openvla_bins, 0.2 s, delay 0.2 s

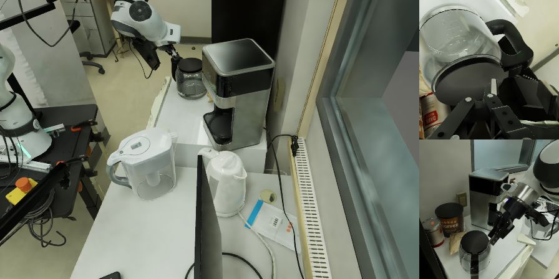R -160 -375 1241, 17 10 98, -63 -75 19, 51. Camera 967, 0 -70 -71

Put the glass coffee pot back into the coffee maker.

118 131 146 128 137 126 146
